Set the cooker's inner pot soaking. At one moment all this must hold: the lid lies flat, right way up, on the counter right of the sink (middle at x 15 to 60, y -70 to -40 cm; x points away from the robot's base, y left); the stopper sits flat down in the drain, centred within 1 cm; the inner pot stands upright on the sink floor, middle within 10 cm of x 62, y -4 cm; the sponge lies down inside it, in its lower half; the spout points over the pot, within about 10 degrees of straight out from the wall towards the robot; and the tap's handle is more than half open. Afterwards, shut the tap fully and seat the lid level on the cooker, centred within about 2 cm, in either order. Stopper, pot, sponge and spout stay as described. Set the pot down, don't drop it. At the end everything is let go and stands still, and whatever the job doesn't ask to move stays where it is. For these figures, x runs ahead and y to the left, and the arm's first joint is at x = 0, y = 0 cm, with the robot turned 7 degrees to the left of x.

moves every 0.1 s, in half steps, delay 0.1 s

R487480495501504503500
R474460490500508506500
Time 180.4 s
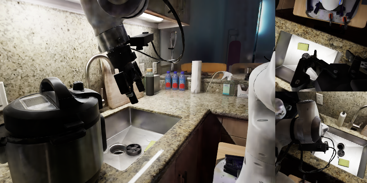C514 R501542378536593506474516405087e589446346

R447422481500514513500
R430392470500520517500
R411366458499526519500
R398354452499530521500
R378366444497532520500
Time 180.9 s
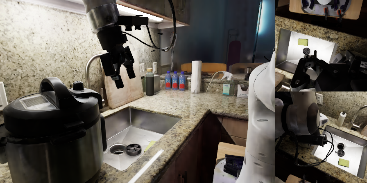C514 R490527375526596505464515408087e588446346

R362382440497534520500
R343414435495534519500
R331438433495534519500
R329468432494532517500
R327486436494530517500
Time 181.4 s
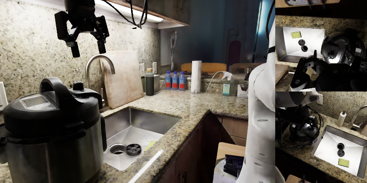C514 R465507365510599503444508417087e578446349

R349498448496526516500
R373500462497520514500
R418498480501514509500
R452494493502508505500
R474492501503506503500
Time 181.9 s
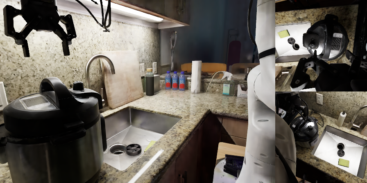C514 R443508356502600499434500425087e562450353

R484490503
R490492503
R492494504
R493498502
R496500500
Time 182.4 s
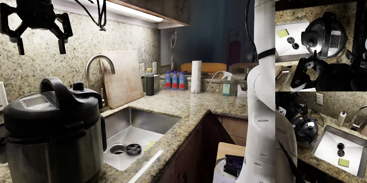C514 R441506357500600499433500426087e561451354

hold
hold
hold
hold
hold
R511520500500504500465
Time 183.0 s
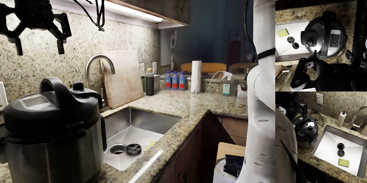C514 R440507357500600500432500426087e560451354

R520542499500510500465
R526568499500514500468
R528586500499516502479
R530586500499512502489
R530580500499508502500
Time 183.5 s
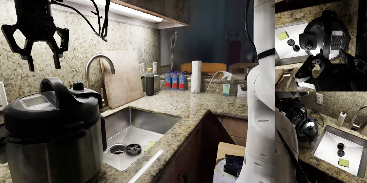C514 R441515356502600500428501430053e560451354

R527552502499504504460
R524530505499504504460
R522510504498502506460
R519500505498502506461
R516500504498502506471
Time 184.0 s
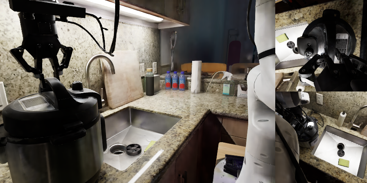C514 R443524356503600501427502432026e562450353

R515500501498502506478
R515500501497502503478
R515500501497502501478
R511500498
R510502497
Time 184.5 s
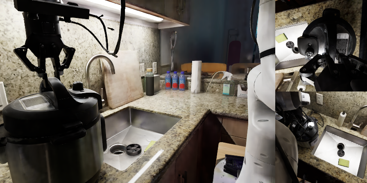C514 R444524357499600501426500433023e564449353

R510502497
R508502496
R508480496
R508456496499502497490
R511426500499506497490
R511396504499508497490
R516392521499512497490
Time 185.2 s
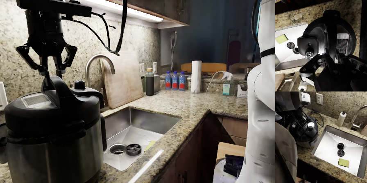C514 R445521357500600500425500434023e566449352

R525400537501512498490
R541428567500514500490
R557452589500516500490
R579470615500516500490
R596478632500516500490
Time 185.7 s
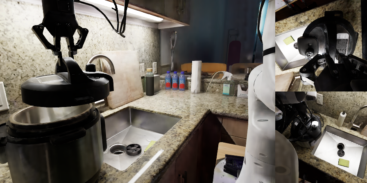C514 R454511369500600499419500442023e573447351

R607480638500514500490
R609480637502514501490
R608484634501514503490
R605488631501514503490
R601496631503514503490
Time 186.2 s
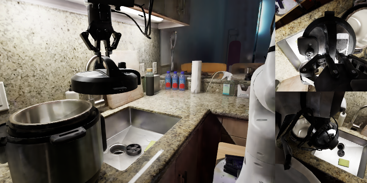C514 R474512394502600498413501451023e584446350

R594502633503514503490
R588512637505514504490
R586520641507514505490
R586528643508514503490
R585534645510514502490
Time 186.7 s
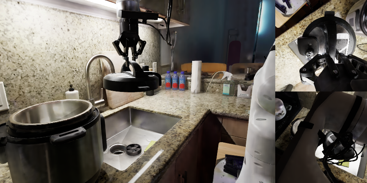C514 R495518418500600495408498462023e591446349

R586536647511514500490
R586536649511512498490
R584538653512512496490
R585540657510512495490
R583542661510512495490
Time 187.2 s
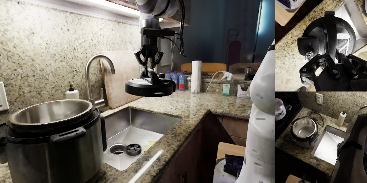C514 R517531444497600495403496475023e591446353

R584542665509512493490
R583542667509512493490
R582540669510512491490
R580538675509512493490
R580536677507512492490
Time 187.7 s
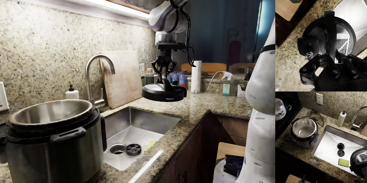C514 R537543467497600497401497486023e586447363

R576538680507512494490
R576540682505512493490
R575542683505512493490
R575544683505512493490
R562554668505510493490
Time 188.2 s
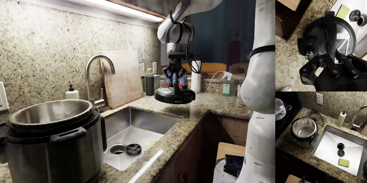C514 R554553489497600497400497497023e579451378

R549562650505506493490
R523564615505502493490
R503560589505498493490
R486542565505494493490
R479526550504492495490
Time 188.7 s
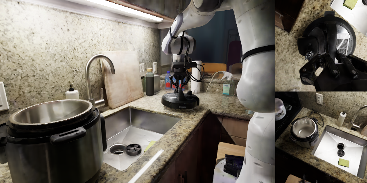C514 R566568505498600498400498505023e573459394

R477512545505492498490
R478504541505492498490
R479502539505492498490
R480506537505492498490
R480504537503492497490
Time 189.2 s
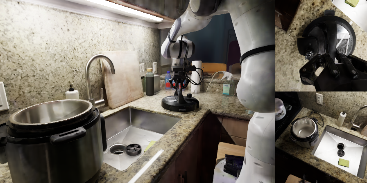C514 R566572506499600498400499505023e572461396

R480504535503494497490
R480504535503494497490
R480502535503494497490
R480502535503494497490
R480502535503494497490
R481502534503494497490
R487498529503494497490
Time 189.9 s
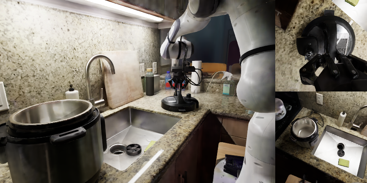C514 R564573508499600498400499504023e571462397

R492496521
R498496512
R500496506
R501496503
R503496499
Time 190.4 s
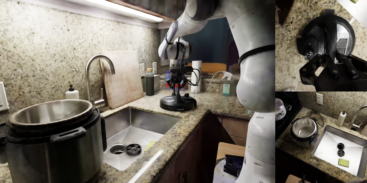C514 R563573511500600500400500502023e570464399

R503496497
R503496497
R503496497500500500530
R503494497500500500530
R503492497500500500530
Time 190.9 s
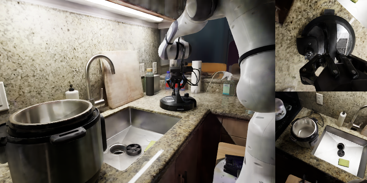C514 R563573512500600500400500502027e570464399

R503494492498500499521
R503476486496498499511
R502456484
R497434480
R493422474496496499500
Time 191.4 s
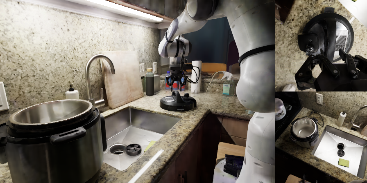C514 R563567513500600501400500500053e571463398

R477438459496496499535
R460460447494496498535
R427490422494496498532
R403514400495498496522
R379530376495498496512
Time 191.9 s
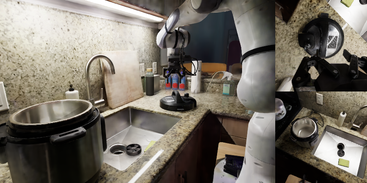C514 R556557510500600501400500496080e572459393

R367534365495498496500
R365542363499496497500
R369550364501496498500
R376566369501496498500
R383578371
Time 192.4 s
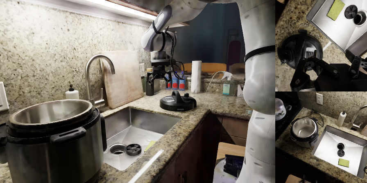C514 R529562489502600498400502491087e568456385

R388588377501498498500
R391594381501498498500
R391598385501496496500
R391604391
R405620405501498496500
